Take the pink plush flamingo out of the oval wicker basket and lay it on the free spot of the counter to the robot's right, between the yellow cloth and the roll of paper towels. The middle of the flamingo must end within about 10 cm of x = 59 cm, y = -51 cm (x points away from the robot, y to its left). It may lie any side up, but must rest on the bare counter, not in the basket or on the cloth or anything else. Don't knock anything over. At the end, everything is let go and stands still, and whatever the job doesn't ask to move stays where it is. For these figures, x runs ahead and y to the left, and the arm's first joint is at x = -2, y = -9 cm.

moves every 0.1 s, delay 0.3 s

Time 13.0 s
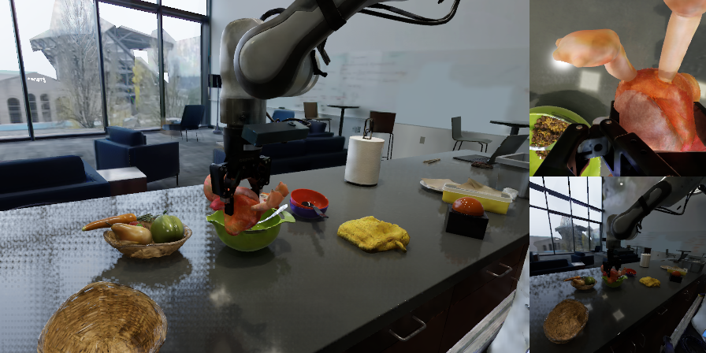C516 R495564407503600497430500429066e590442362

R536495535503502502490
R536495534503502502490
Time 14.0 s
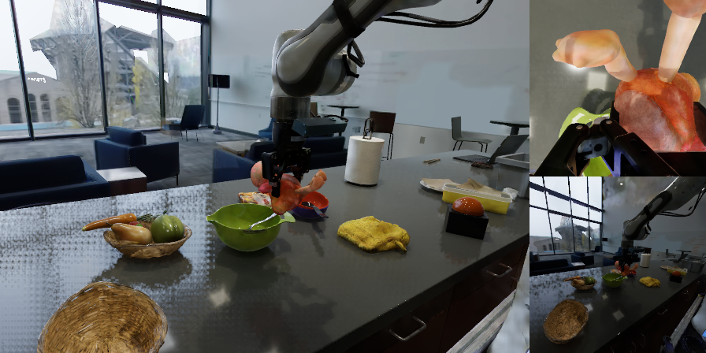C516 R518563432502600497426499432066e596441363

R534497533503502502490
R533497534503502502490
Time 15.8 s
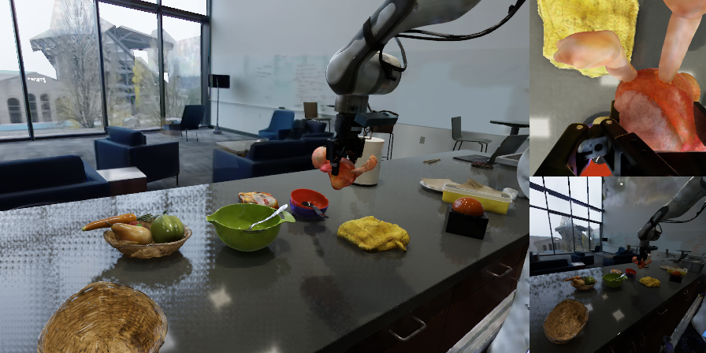C516 R562561478500600500420500440066e600444376

R530504541500502499490
R529505541
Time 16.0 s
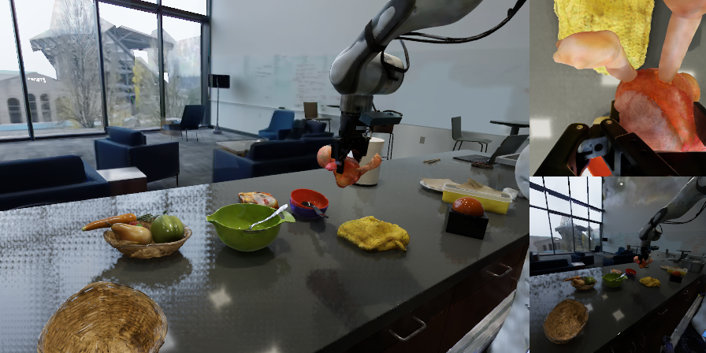C516 R568561484500600499419499441066e600445380

R529506541500502500490
R530507541499502500490
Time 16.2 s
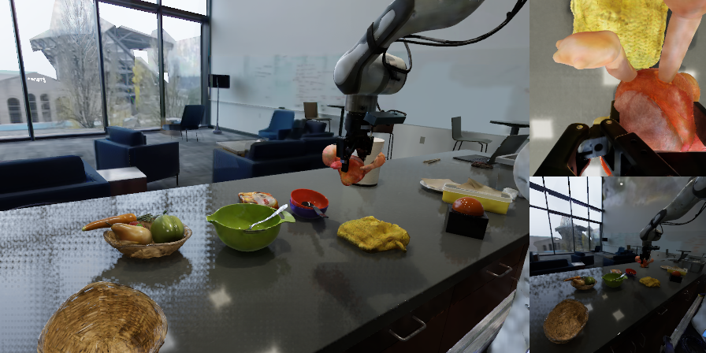C516 R571561488500600499419499441066e600446382

R531508541
R531510541499502500490
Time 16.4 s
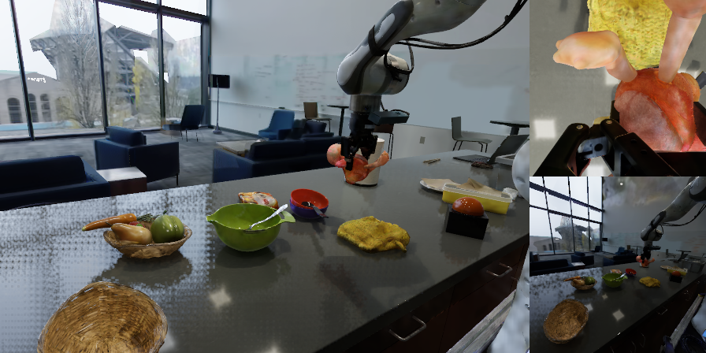C516 R577561495500600500418500442066e601448386

R531511542
R530513541500502500490
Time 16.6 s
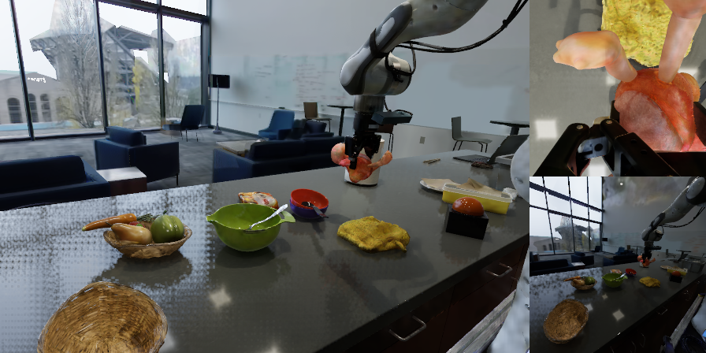C516 R580562498500600500418500443066e601449389

R530514541500503499490
R530516541
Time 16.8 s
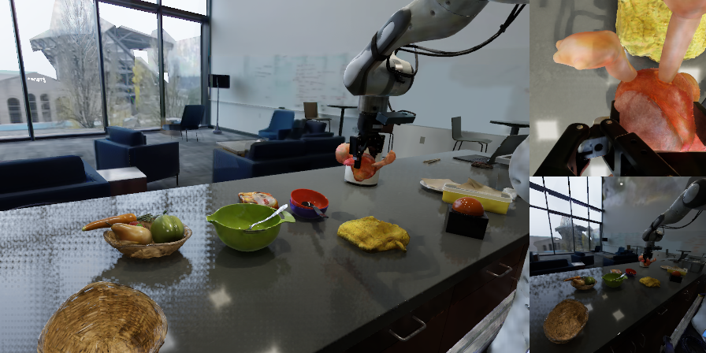C516 R585562503499600499417499444066e601451392

R530518541
R530521540
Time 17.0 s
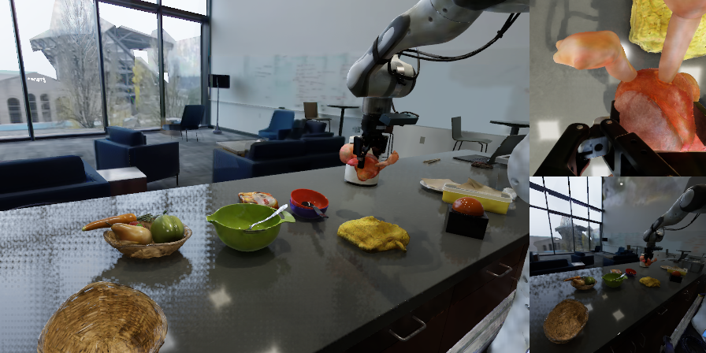C516 R590563509499600500417499444066e602454396

R530523540
R529527539
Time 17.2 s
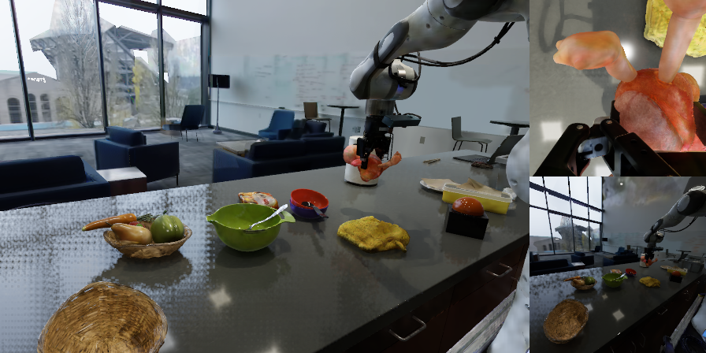C516 R595566515500600500416500446066e602458402

R528529538
R526533536
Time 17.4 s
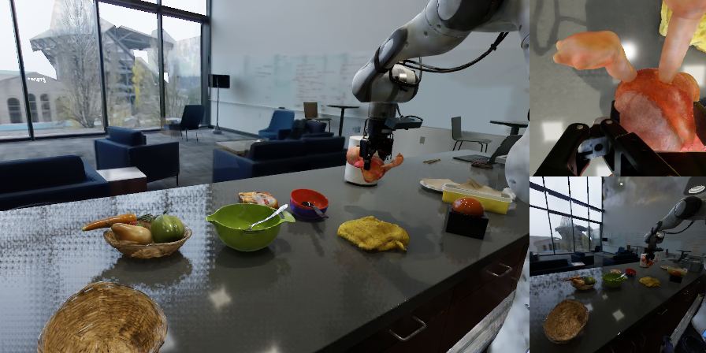C516 R599568520500600500416500446066e603461406

R525536534
R522539531
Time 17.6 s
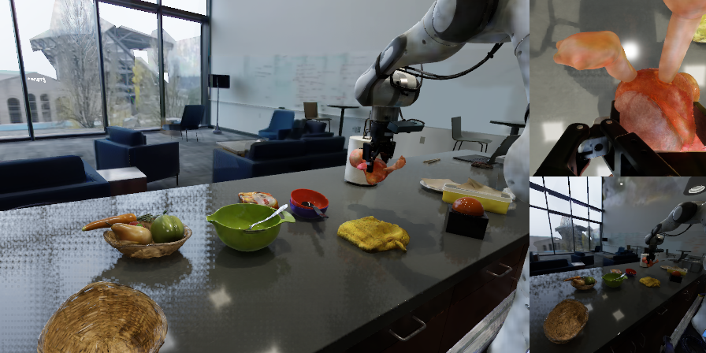C516 R603572524500600500416500446066e604466410

R521542528
R517543524
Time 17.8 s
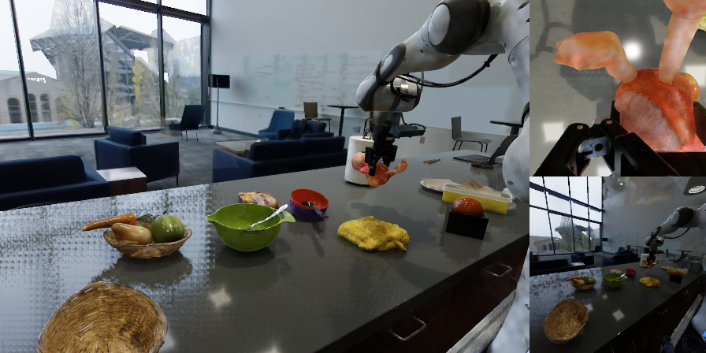C516 R607576528500600499416500446066e605470414

R514542520
R510534517
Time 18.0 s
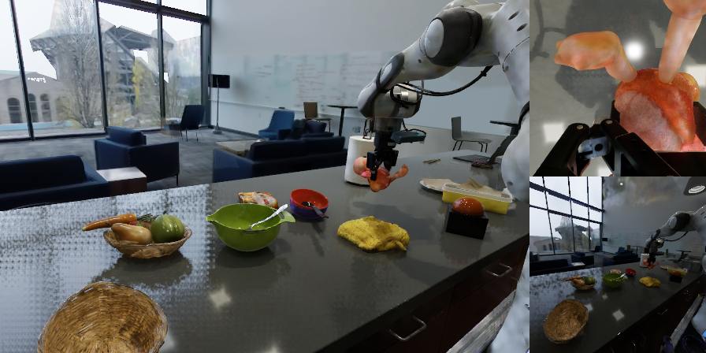C516 R610582532500600499416499446066e606475418

R507529515
R505524514
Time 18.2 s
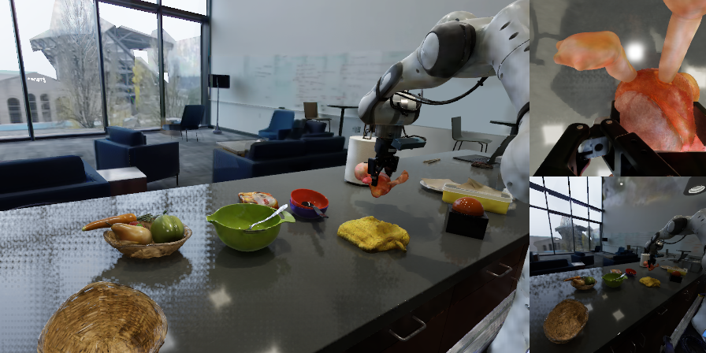C516 R612588533500600498416499446066e607480421

R504521512
R504519511
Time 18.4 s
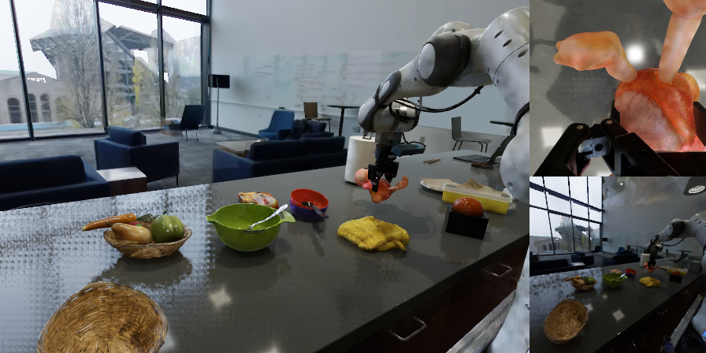C516 R613593534500600497416499446066e607484423

R505516510
R505515509
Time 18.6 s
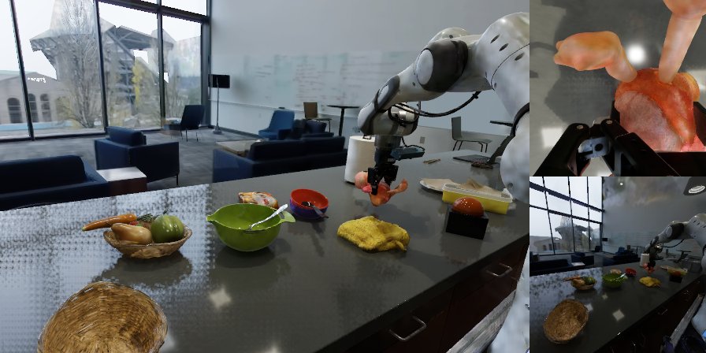C516 R613595535500600497416499446066e607485424

R504514509
R504514508
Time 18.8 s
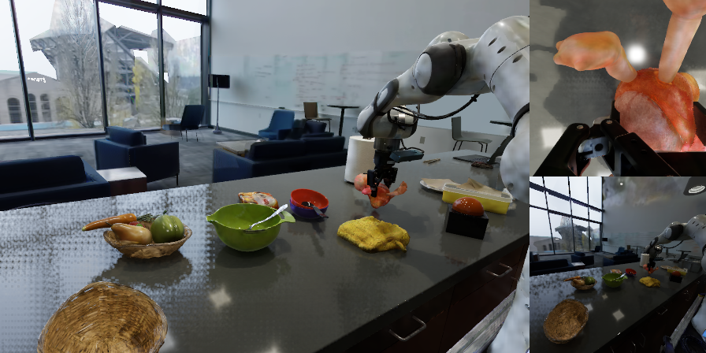C516 R613597535501600497416499446066e607487424

R503515508
R503514508
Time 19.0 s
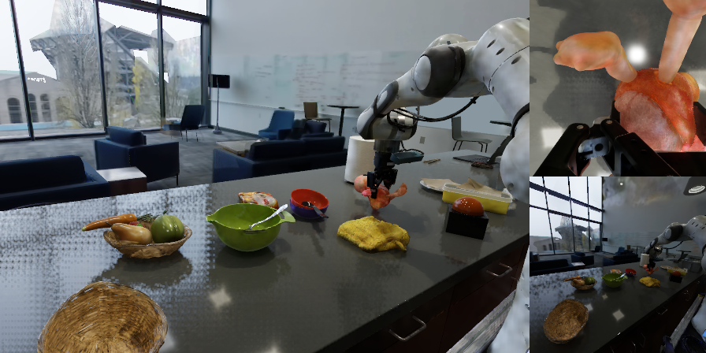C516 R613599536501600497416499446066e607488425

R503512508
R503509508
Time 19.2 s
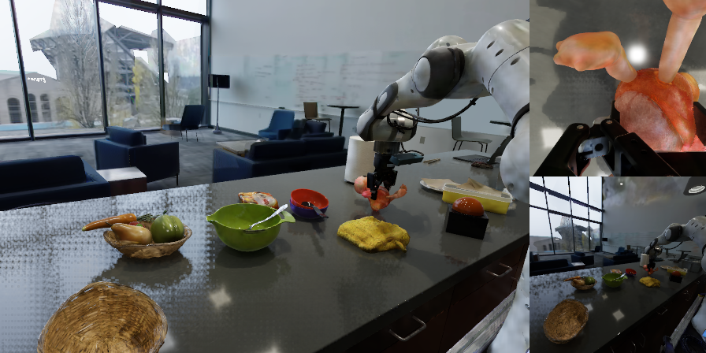C516 R613599536501600497416499446066e607488425

R503507508
R503506507
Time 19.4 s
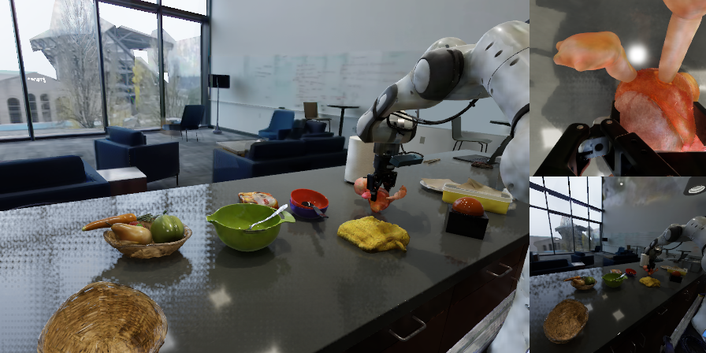C516 R613601536501600497416499446066e607489425

R503505507
R503505506
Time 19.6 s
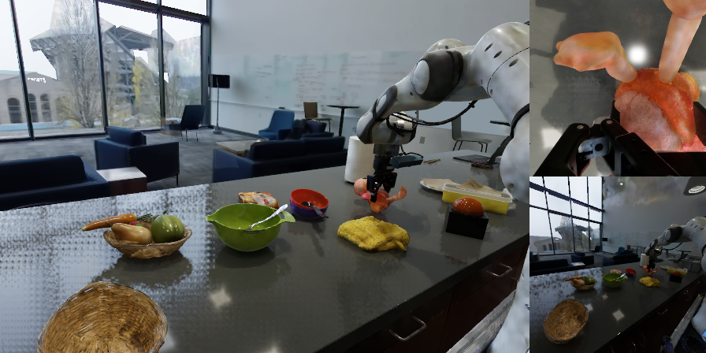C516 R613601536501600497416499446066e607490425

R502504504
R500503502
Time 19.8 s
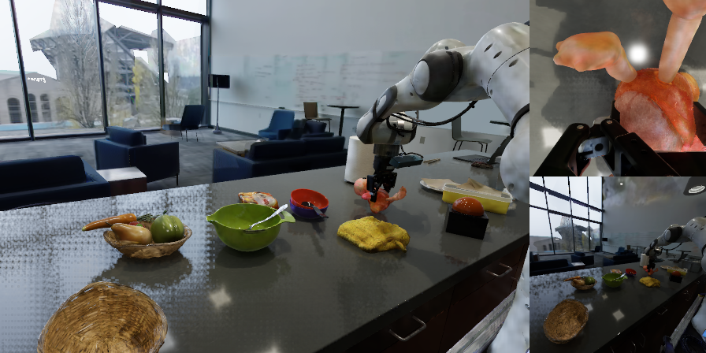C516 R614602537501600498416500446065e607490426

hold
hold
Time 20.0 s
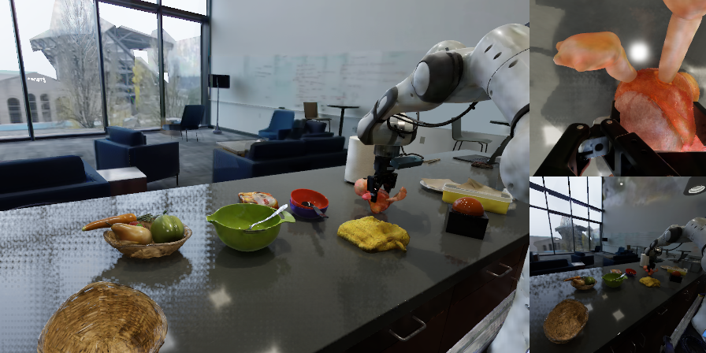C516 R614602537500600499416500446065e608491426

R499498500500500500522
R499498500500500500522
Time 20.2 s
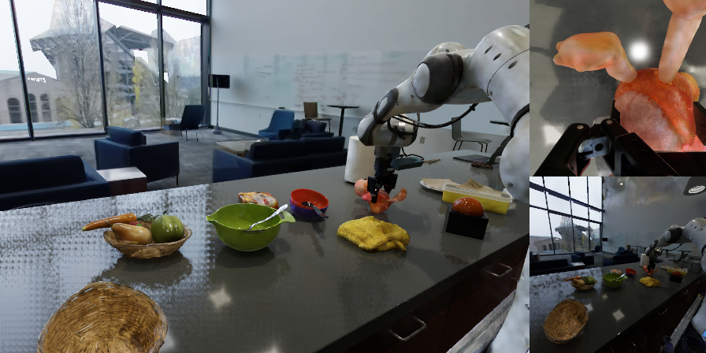C516 R614603538500600499416500446065e608491426

R500497499499500500522
R500495499499500500517
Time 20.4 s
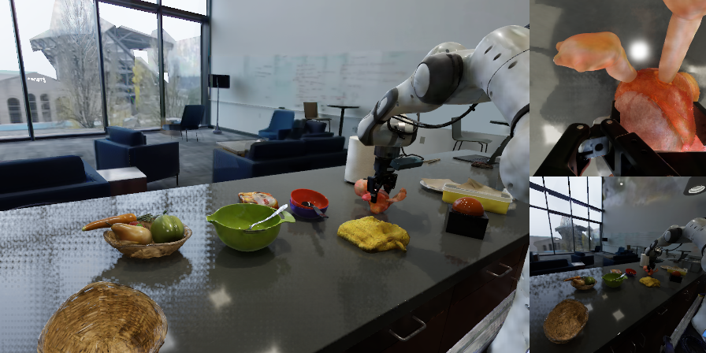C516 R614603538500600499416500446065e608491426

R500483498
R500470496
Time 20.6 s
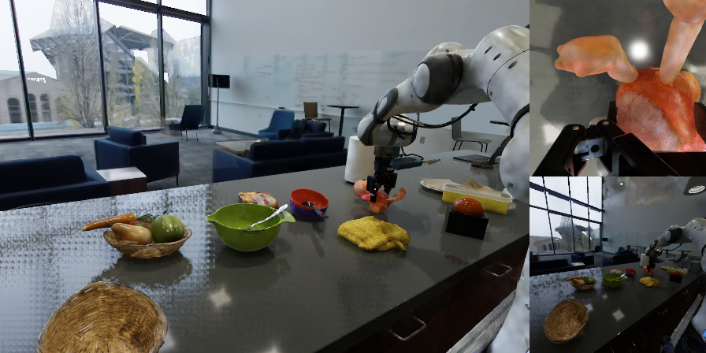C516 R614602538500600500416500446083e608491426

R501450494
R501431491
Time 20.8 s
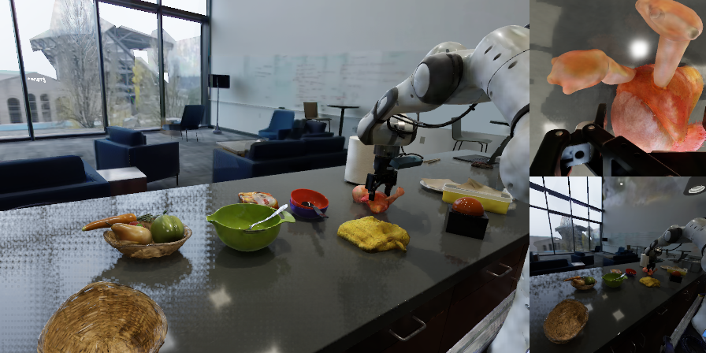C516 R614602539500600500416500446087e608491426

R502418488
R503413486
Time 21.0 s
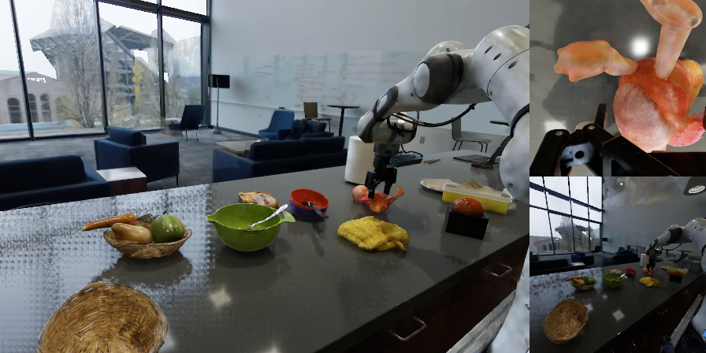C516 R614598541500600501416501446087e608490426

R504437485497501499500
R506464485497501498500
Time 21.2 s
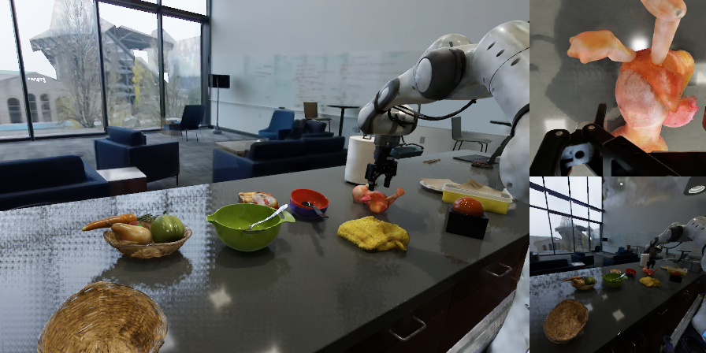C516 R613587541499600502416500446087e608486424

R507488485497501498500
R507501486496501497500
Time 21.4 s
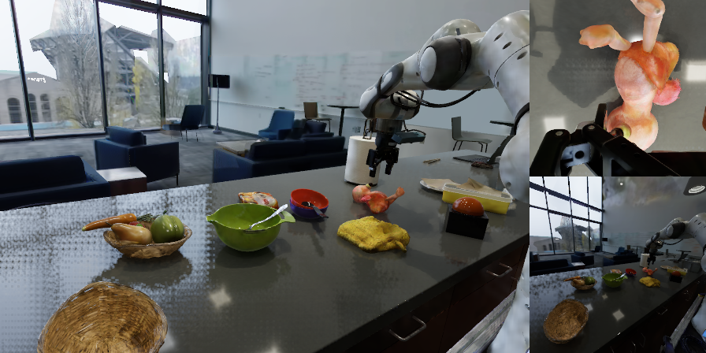C516 R612574541498600502416499445087e609482422

R507504486496501497500
R507502487497501497500
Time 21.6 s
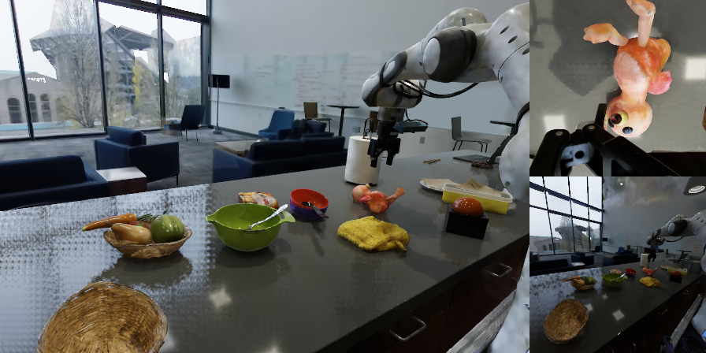C516 R612571541497600502416499445087e609480421

R506500490498500497500
R505498492498500497500
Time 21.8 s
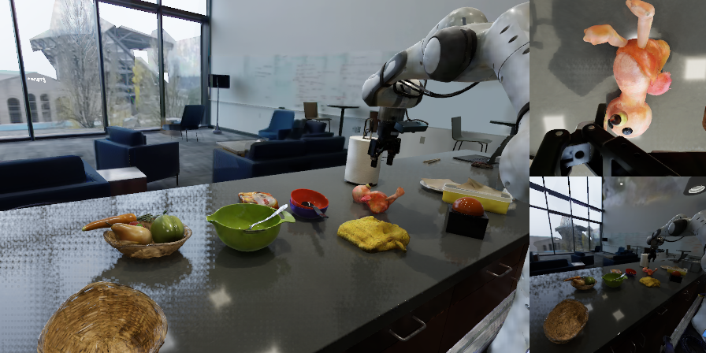C516 R612571541497600501416499446087e609480421

R502495494
R500494495
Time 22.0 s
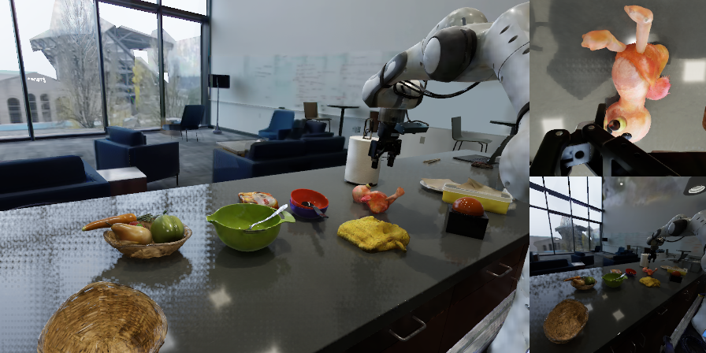C516 R613573539498600500416498446087e609480421

R499495497
R500497498
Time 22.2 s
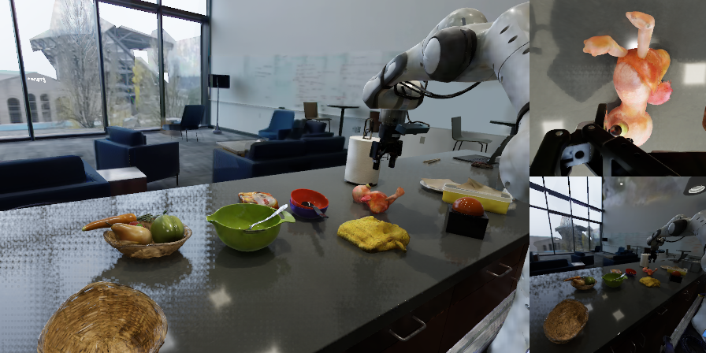C516 R614573538499600499416499446087e609480421

hold
hold
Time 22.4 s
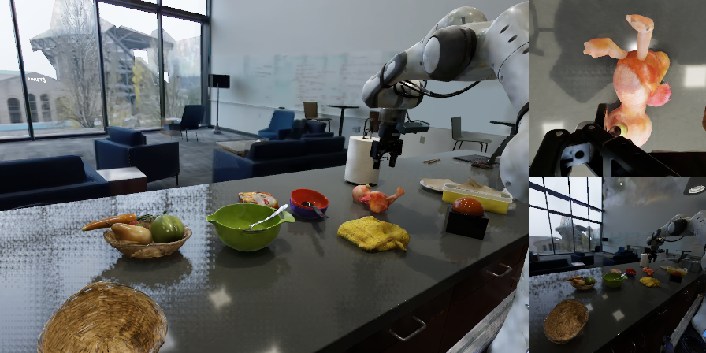C516 R614572538500600499416499445087e608479420

hold
hold
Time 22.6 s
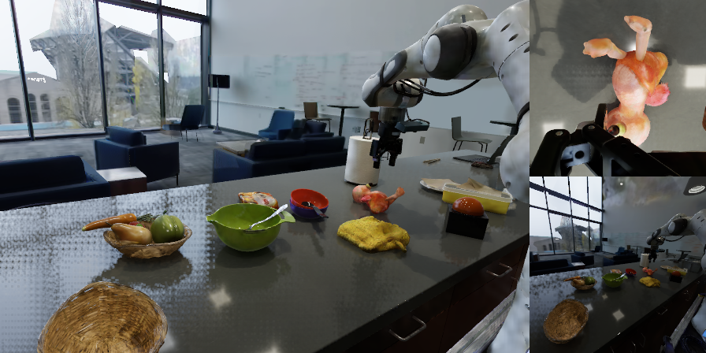C516 R614571538500600499417499445087e608478420

hold
hold
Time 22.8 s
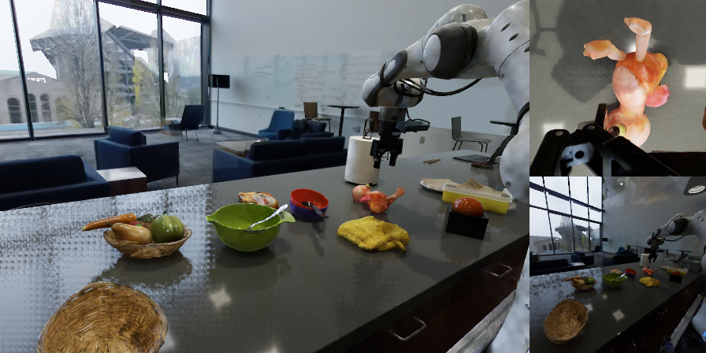C516 R614571537500600498416499445087e608478420

hold
hold
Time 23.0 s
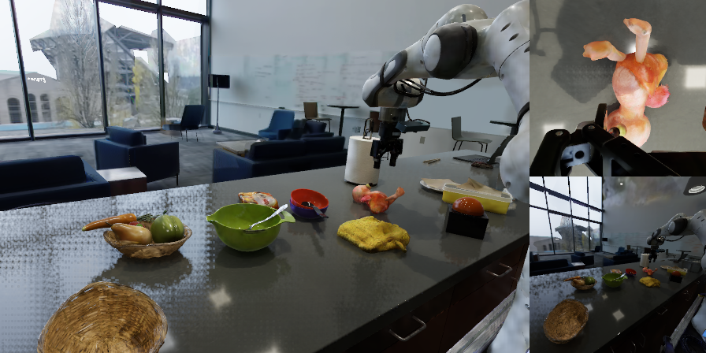C516 R614571537500600498416499446087e608478420

hold
hold
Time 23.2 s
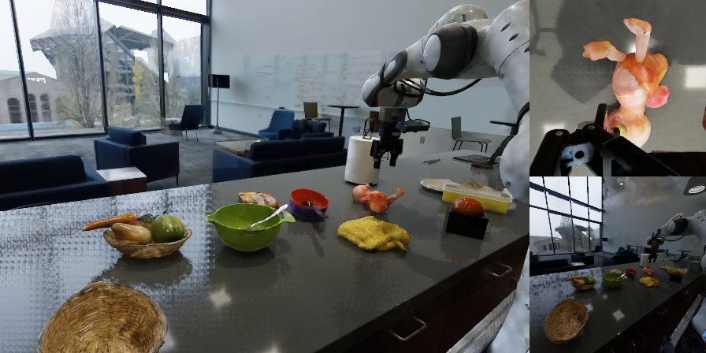C516 R614571537500600498416499446087e608478420

hold
hold
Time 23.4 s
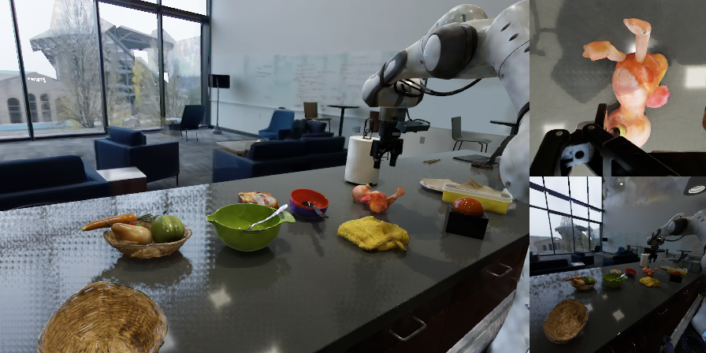C516 R614571537500600498416499446087e608478420

hold
hold
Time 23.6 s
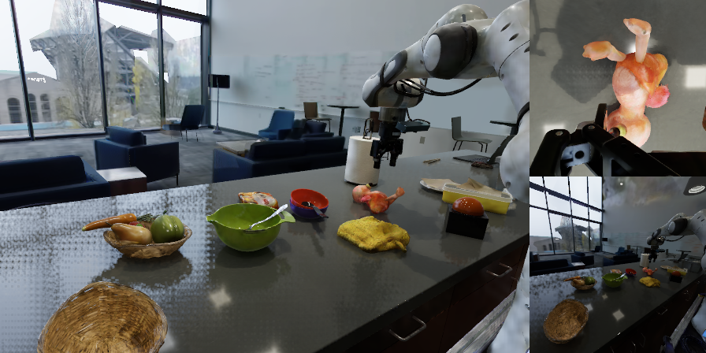C516 R614571537500600498416499446087e608478420

hold
hold
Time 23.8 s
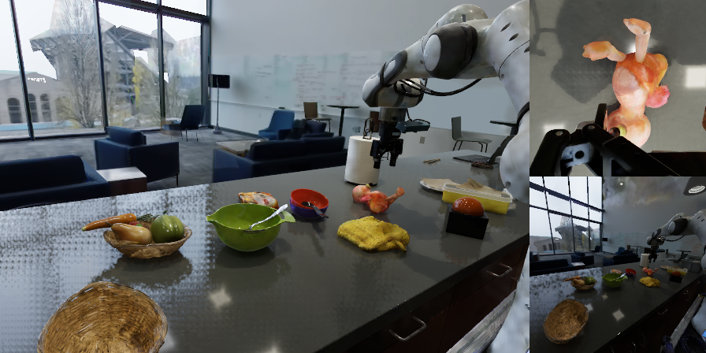C516 R614571537500600498416499446087e608478420

hold
hold
